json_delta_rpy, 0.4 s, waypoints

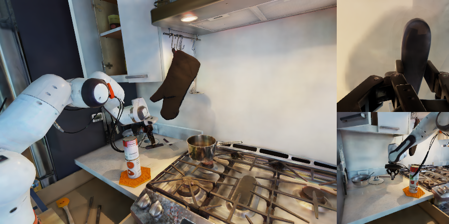R 742 186 67, 18 -11 -98, 55 83 0, 31. Camera 0 -563 563, 76 61 -25, 61 -79 -8

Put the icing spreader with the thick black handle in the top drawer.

{"arm": {"position": {"x": -12.7, "y": -2.1, "z": 11.6}, "rotation": {"roll": 0.2, "pitch": 0.3, "yaw": -0.3}, "grip": 0.00}}
